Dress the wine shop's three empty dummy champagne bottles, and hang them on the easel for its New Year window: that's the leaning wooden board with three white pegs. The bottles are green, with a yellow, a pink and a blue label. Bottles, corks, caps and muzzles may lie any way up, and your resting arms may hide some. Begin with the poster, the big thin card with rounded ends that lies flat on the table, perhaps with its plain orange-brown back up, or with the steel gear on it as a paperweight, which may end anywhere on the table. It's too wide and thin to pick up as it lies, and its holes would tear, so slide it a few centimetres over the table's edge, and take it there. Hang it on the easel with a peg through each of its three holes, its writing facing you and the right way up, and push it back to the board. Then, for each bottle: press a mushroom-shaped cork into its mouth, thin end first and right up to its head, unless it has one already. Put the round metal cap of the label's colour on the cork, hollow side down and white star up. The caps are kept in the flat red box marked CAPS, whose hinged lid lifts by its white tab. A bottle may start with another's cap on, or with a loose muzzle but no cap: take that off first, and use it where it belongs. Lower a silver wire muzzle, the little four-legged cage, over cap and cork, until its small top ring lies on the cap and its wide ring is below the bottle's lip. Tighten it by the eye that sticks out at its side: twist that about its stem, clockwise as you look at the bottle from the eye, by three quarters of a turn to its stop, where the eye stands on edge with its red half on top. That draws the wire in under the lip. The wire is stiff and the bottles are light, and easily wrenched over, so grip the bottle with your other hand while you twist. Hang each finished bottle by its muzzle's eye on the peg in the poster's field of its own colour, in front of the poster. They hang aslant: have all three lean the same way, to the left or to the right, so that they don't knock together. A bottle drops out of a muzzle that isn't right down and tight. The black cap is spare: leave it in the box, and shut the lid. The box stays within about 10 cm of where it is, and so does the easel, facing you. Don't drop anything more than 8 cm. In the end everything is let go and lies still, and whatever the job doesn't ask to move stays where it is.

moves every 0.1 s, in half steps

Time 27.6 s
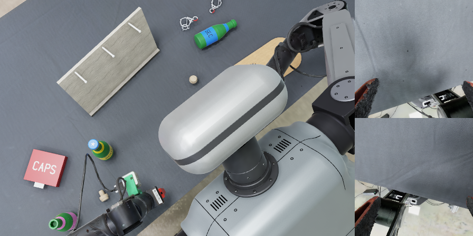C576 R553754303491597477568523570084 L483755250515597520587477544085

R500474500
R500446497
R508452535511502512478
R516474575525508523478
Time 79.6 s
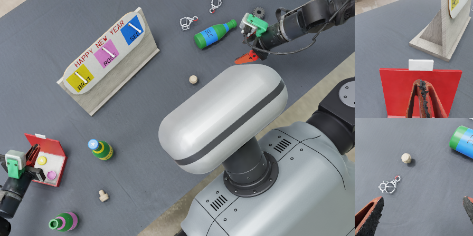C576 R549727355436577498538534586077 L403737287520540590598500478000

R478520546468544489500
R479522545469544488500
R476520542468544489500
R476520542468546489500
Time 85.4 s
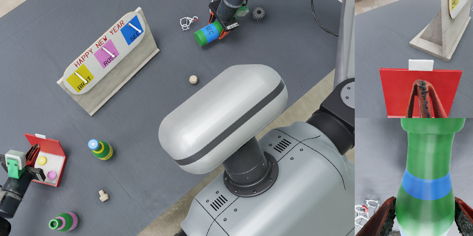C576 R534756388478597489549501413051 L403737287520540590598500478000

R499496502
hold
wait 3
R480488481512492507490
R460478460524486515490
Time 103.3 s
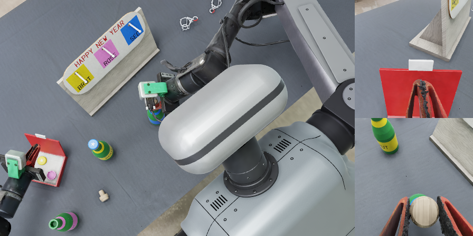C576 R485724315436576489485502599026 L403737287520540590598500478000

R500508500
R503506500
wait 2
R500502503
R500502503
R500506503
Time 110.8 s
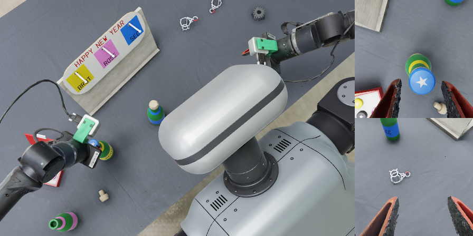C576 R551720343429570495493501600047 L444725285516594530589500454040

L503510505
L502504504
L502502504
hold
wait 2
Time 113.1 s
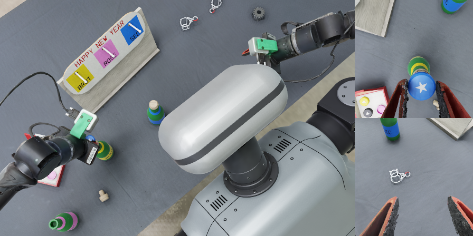C576 R551720343429570495493501600047 L444717286516594531588500453027

L501500496
L503500497
L503500497
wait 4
L518494512500502500490
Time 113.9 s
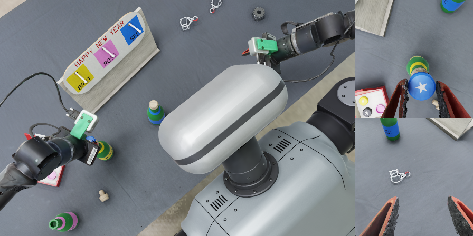C576 R551720343429570495493501600047 L445717286516594530589500454027

L537488527500504500490
L562480548502510501490
L579478559503514500490
L588482564503514500490
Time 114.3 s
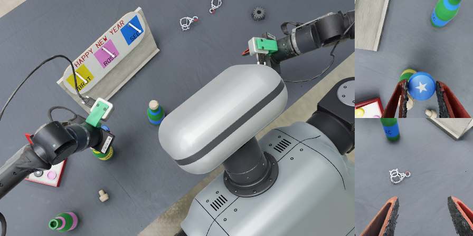C576 R551720343429570495493501600047 L456714294518594529587499451027

L589486565504514501490
L588494566503514503490
L588502566503512503490
L588518564502510501490
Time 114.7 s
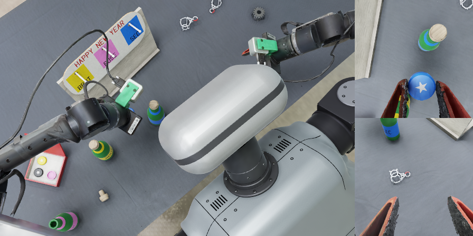C576 R551720343429570495493501600047 L472714306519594530584501445027

L587532558500510500490
L573540544500506497490
L558540534
L529526518
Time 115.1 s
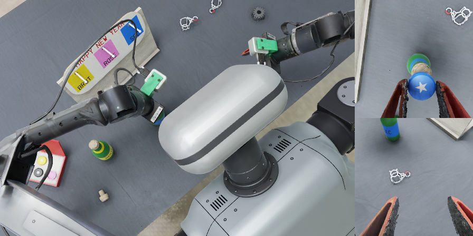C576 R551720343429570495493501600047 L484720313521594529582499442027

L512510507
L503500505
L501500506
L498500506
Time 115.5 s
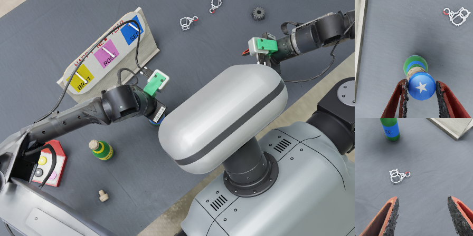C576 R551720343429570495493501600047 L485721313521594528581499442027

L498500506
L499500504
hold
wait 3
L500506500
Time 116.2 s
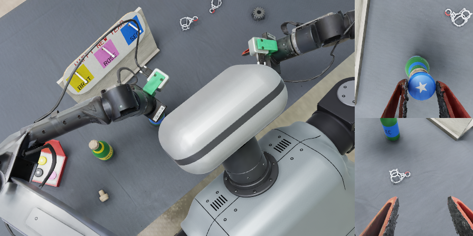C576 R551720343429570495493501600047 L485721314521593529582499442027

L499514502
L500516500
L500514497
L500508497
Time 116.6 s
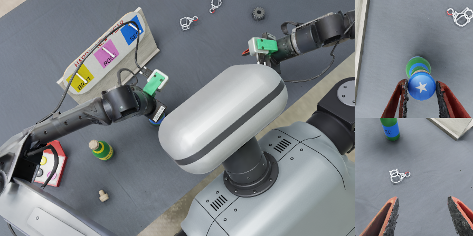C576 R551720343429570495493501600047 L485723314521593529582500443027

hold
hold
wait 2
L497500500
L497502500
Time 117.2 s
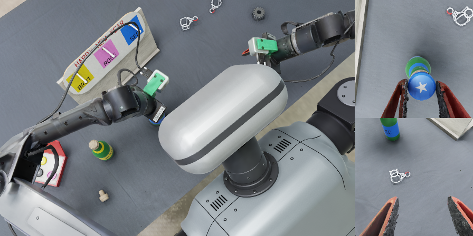C576 R551720343429570495493501600047 L485724314521593529582500442027

L500504500
L500504500
L500506500
L499506502
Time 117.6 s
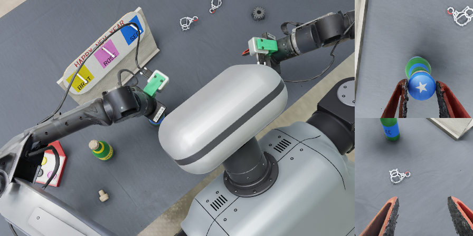C576 R551720343429570495493501600047 L485724314521593529582500442027

L498506499
L498506499
L498508499
L500506500
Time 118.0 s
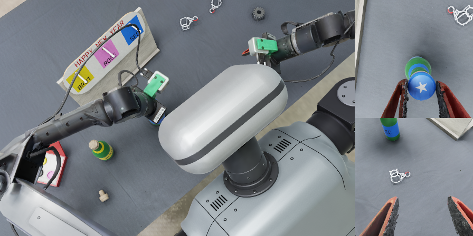C576 R551720343429570495493501600047 L485726314521593529582500442027

hold
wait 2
L497502500500500500520
L497502500500500500520
L500500500500500500516
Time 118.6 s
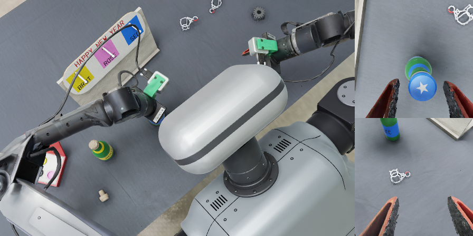C576 R551720343429570495493501600047 L485726314521593529582500442044

hold
hold
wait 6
R496508492500498497505 L497490497
R491518485499496494505 L497480495
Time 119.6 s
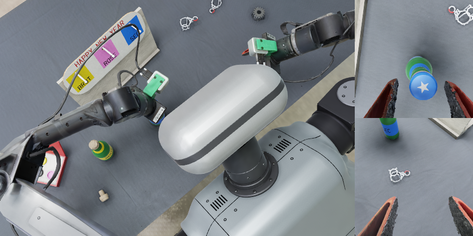C576 R551722343430571495493501600050 L484725314521593529582500442046

R484528472501494493500 L492460491
R479536465500494490500 L490446487
R475542454500494490500 L476456470510498490500
R471544450500494490500 L464472453518498481500
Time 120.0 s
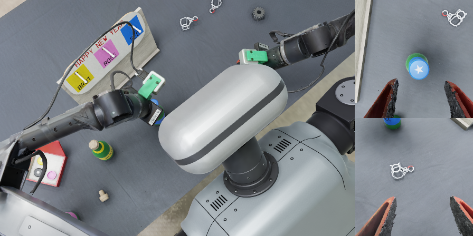C576 R548729338436576496493499600052 L483717310525591533581499441046

R470544445499498492500 L443492431518492478500
R469542444498502496500 L435500424519488480500
R471542443497506497500 L436508417517484483500
R475542446496510499500 L436510414514482486500
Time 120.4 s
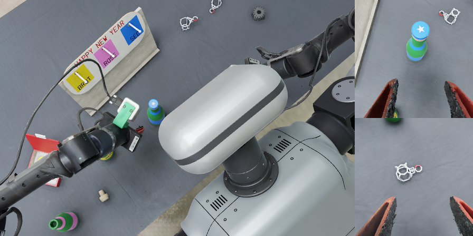C576 R543737332439579502500497600052 L472717296534582546584496445046

R475540449494514501500 L437512413514482489500
R475540451493518502500 L435512411513478490500
R474538456493522505500 L436514407511476493500
R474540459493526505500 L438514405509476495500
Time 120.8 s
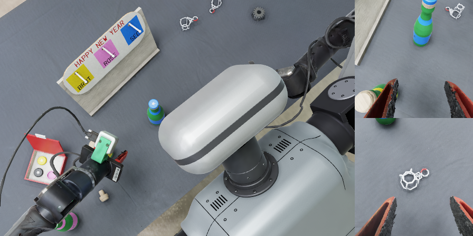C576 R539744327438578513517498598052 L461718280533575558589496455046

R477542465493526505500 L439514401508474496500
R476544470493526505500 L436514399507470501500
R479538478495524503500 L444512408505474504500
R480532481497520503500 L453510418502478504500
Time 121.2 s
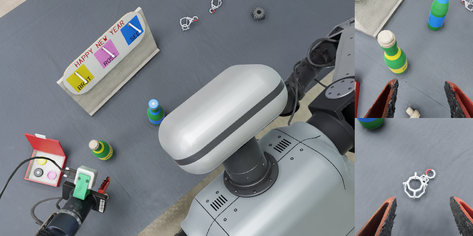C576 R535751324439576523536500593052 L450720263522571567595499470046

R487518487497510503500 L475506451500486500500
R493508487 L491504480
R498502496
hold
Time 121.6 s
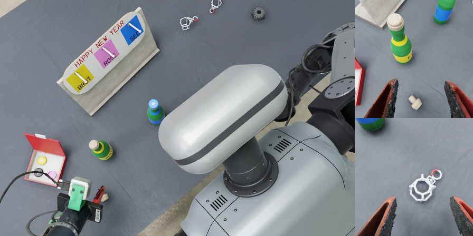C576 R533753323439576524538502592052 L448721258518572567597499474046

hold
hold
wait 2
R489514504
R480526509
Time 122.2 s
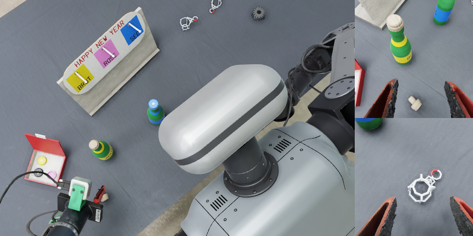C576 R533754323439576524538502592052 L448721258519571568597499474046

R476530511
R474524507
R476520504
R479516504
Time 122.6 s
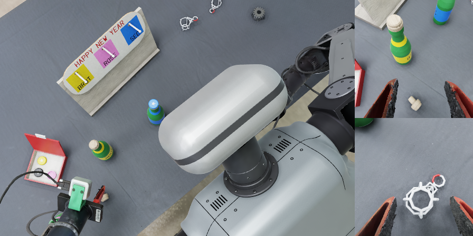C576 R529760325440576524539501592052 L448721258519571568597499474046

R482512503
R485508503
R490504502
R494500501
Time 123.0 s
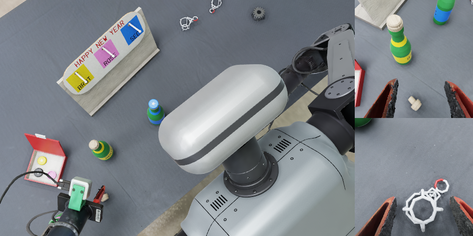C576 R527762326440576524539501592052 L448721258519571568597499474046

R496498499
R496498499
R497498500
hold
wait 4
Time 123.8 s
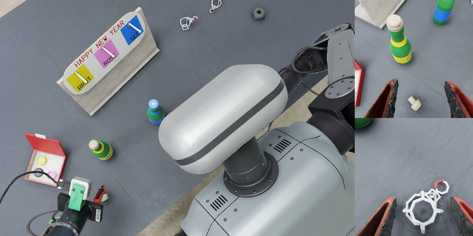C576 R527762326439576524539501592052 L448721258519571568597499474046

R498498499500500500460
R498498499500500500460
R500500500500500500463
R500500500501500498467
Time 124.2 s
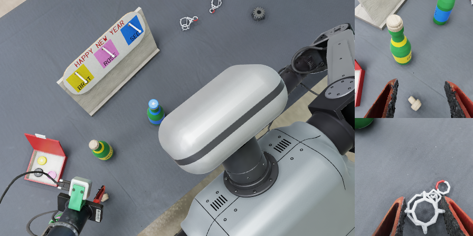C576 R527762326439576524538502592034 L448721258519571568597499474046

R502500501501500498467
R500500500500500500467
R500494500
R502488501
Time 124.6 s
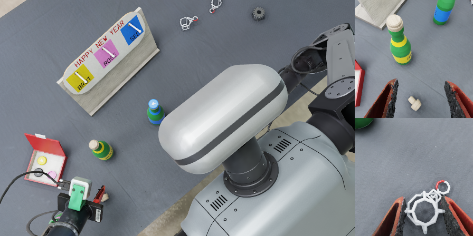C576 R527761325440576524539502592034 L448721258519571568597499474046

R500478503
R500472503
R499462502
R499456502
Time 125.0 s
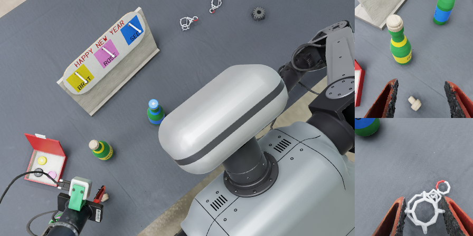C576 R527756325440576524538502592034 L448721258519571568597499474046

R497470503
R497488503
hold
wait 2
R498492506493498487490
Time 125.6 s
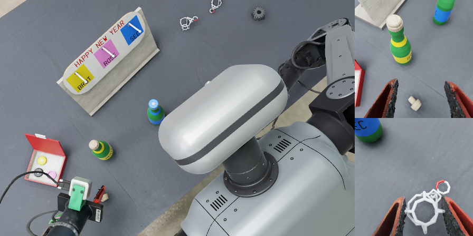C576 R527754325442578522538502592034 L448721258519571568597499474046

R494484511485494475490
R478470524484492472490
R472468529487492469490
R467470535489494463490
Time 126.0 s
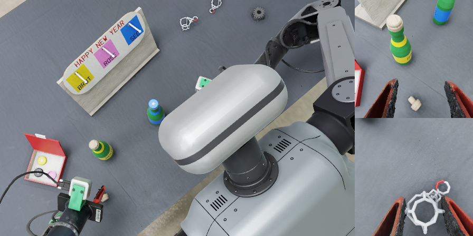C576 R529753325461592508535507593034 L448721258519571568597499474046

R462470534488494457490
R455468530487490456490
R447468527484488456490
R439470525480480461490
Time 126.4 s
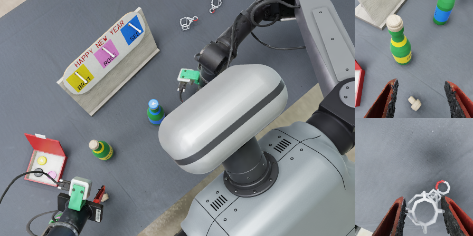C576 R525749330500600492531508595034 L448721258519571568597499474046

R431472521477472468490
R428470516472464480490
R429468512470456489490
R434470508470454499490
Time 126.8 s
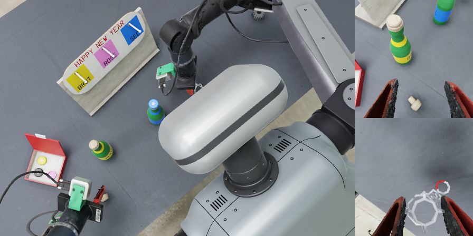C576 R515744334518595476508523597033 L448721258519571568597499474046

R439472505471454507490
R446472503471454513490
R446472503472456519490
R449472502474456523490
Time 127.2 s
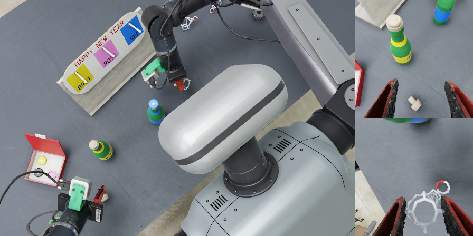C576 R504738335521590462467543584033 L448721258519571568597499474046

R453472501477456525490
R456472497479456526490
R457472496477456528490
R461470494479456529490
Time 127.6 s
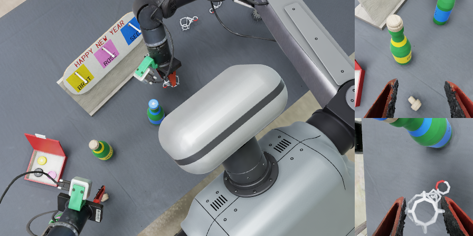C576 R497733335519587454433546559033 L448721258519571568597499474046

R461470494479456529490
R464468491478456531490
R463470488479458532490
R469470485479458532490
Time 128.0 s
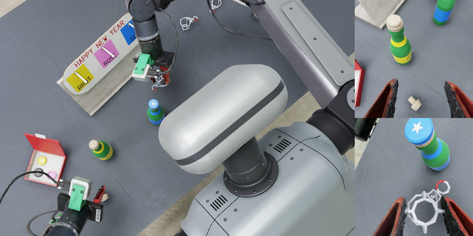C576 R492728333517583447412537529033 L448721258519571568597499474046

R470470483480458530490
R472470480482458532490
R472470477481456533490
R476472475482458532490
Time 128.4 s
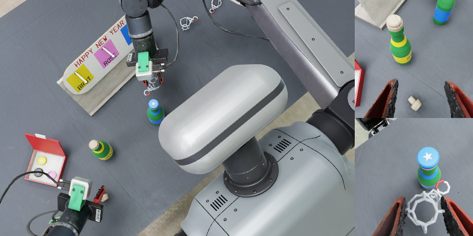C576 R487722330516578440401513490033 L448721258519571568597499474046

R479476475482462529490
R485484483489478517490
R492494494497496503490
R497498497
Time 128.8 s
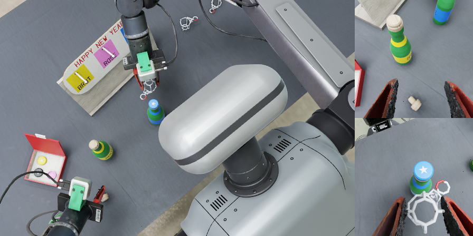C576 R485719327517576437403502476033 L448721258519571568597499474046

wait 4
R502496481
R507494462
R511494452
R512494453
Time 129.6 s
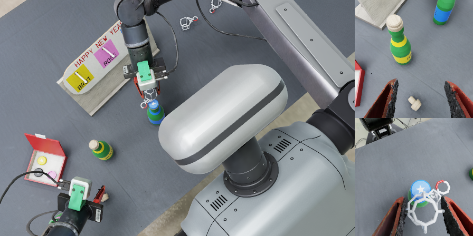C576 R486718321517575436403503477033 L448721258519571568597499474046

R509498464
R507502472
R503508487
R504514495
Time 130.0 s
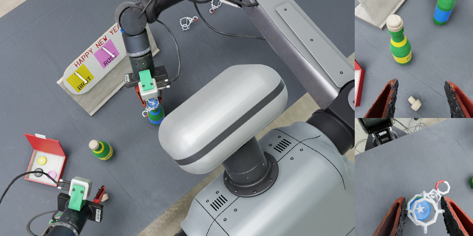C576 R487718314517575437403502476033 L448721258519571568597499474046

R503512500
R503508500
R501506498
R500506500
R500506500
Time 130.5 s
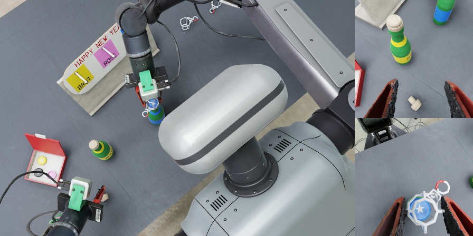C576 R487718314517576437403502476033 L448721258519571568597499474046

R502504501
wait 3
R499500502
hold
R497504500
R497508500
R500512497
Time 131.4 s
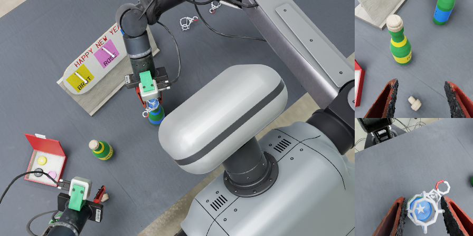C576 R487719314517576437403502476033 L448721258519571568597499474046

R500514497
R500520497
R498526499
R498530499
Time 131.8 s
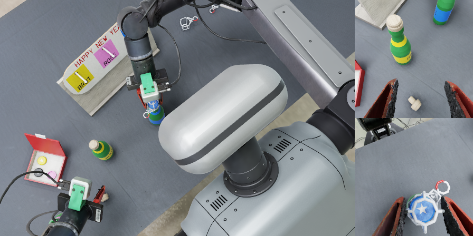C576 R487724315517576437403502476033 L448721258519571568597499474046

R500530497
R500530497
R500530497
R498518496
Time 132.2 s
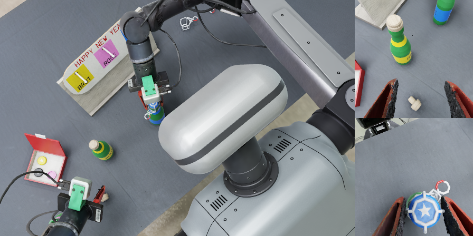C576 R487729315517576437403502477033 L448721258519571568597499474046

R498508496
R498504499
R498504499
R498504499
R498504499
R500504500
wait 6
R500504500500500500524
R500502500500500500524
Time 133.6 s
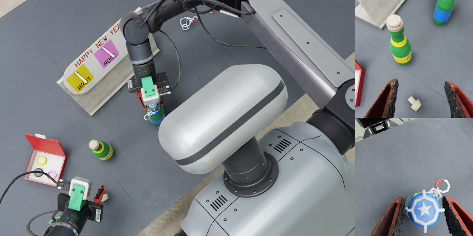C576 R487730315517576437403502477037 L448721258519571568597499474046

R501500498500500500519
R500488497
R498488499
R499492502
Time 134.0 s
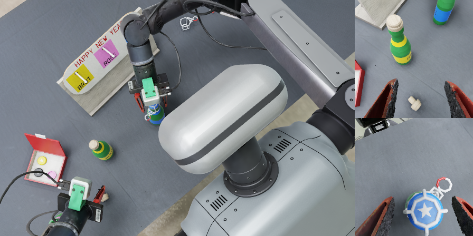C576 R487731315517576437403502477056 L448721258519571568597499474046

R499494502
R500494500
hold
hold
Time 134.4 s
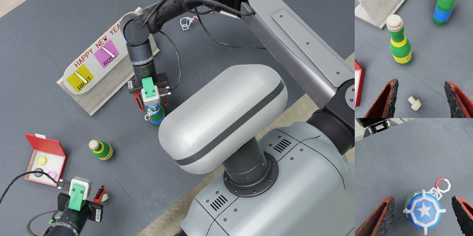C576 R487730315517576437403502477056 L448721258519571568597499474046

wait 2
R499492504
R497484510
R492468522
R492456529
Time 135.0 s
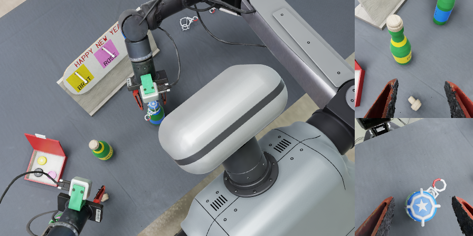C576 R487726316517575436403502476056 L448721258519571568597499474046

R504446521492506516522
R516440508485510531522
R536460493477520541512
R542478480473526545500
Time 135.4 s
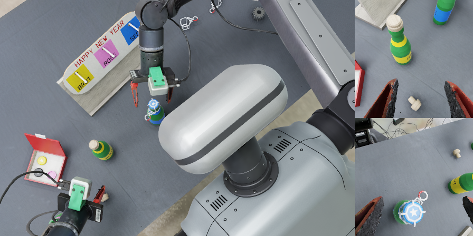C576 R488715312494568427404475485078 L448721258519571568597499474046

R552504465469530542500
R554526456465532536500
R557544456463538529500
R555552457463542524500
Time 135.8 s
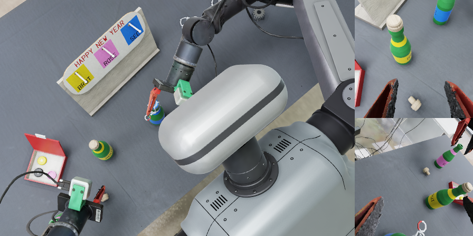C576 R494717302460543419416448515078 L448721258519571568597499474046

R554558469463546517500
R550562476464550509500
R544566490465552502500
R539566496464552497500
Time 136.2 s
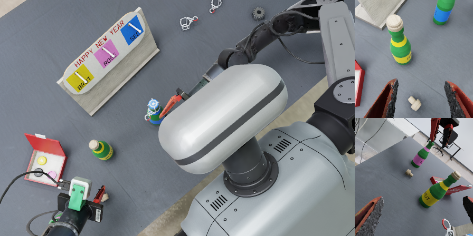C576 R500725300430519432434448554078 L448721258519571568597499474046

R532566505463550495500
R526546500478528498500
R519530495492508494500
R506512499
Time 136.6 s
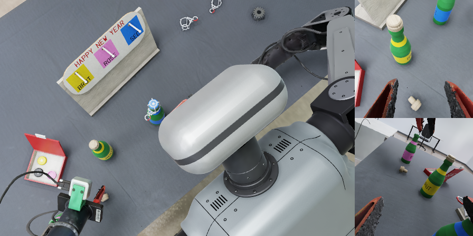C576 R503731299419511442443458571078 L448721258519571568597499474046

R503506503
R502506501
R502506501
R502504501
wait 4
R501524506495506493500
